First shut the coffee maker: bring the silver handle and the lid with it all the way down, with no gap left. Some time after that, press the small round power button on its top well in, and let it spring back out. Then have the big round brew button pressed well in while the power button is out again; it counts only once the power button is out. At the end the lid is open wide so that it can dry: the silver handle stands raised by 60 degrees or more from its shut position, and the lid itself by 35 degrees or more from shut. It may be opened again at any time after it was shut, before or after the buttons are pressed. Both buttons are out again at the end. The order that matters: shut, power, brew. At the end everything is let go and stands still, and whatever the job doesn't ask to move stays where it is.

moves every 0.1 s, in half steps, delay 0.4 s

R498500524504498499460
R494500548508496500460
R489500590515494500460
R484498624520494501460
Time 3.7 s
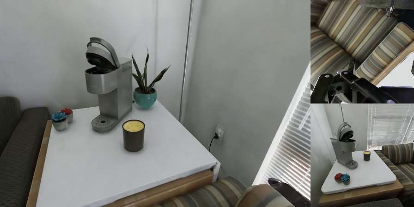C527 R454510284518596476416527546089e365433208

R480496654525492500460
R481494673527492501460
R481494681527492501460
R482494686526494503461
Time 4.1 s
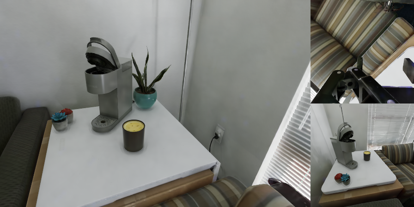C527 R453510292519597483414525545058e367432210

R482496686528494503470
R484496688528494503479
R484496686528492503489
R482496686528492503500
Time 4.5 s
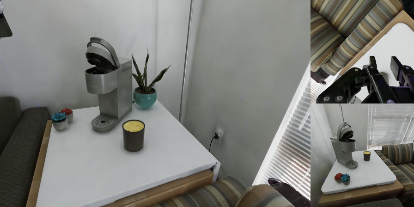C527 R449510317520598499412519542021e373430216

R482494688528492503500
R482494688528492503500
R483494690529492501500
R483496692529492501500
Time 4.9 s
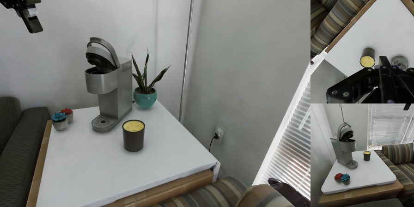C527 R446510343520597515409513540000e380428227

R483496684528494503500
R483496675526494505500
R487496658524494504500
R490494642522494504500
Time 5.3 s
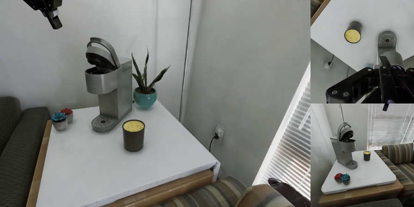C527 R442509372519593532407507535000e387428242

R492494616518496503500
R494492594514498504500
R498492564510500503500
R500490541505500503500
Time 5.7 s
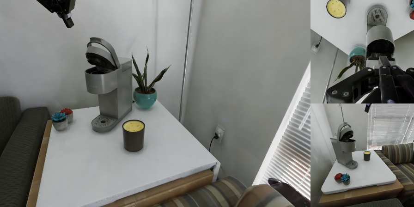C527 R440510391517589542405503532000e391431252

R500490525
R497490518
R496490514
R497492512
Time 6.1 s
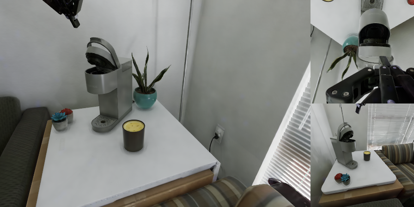C527 R440510401516587546405502530000e394433259

R497496510
R498498506
hold
hold
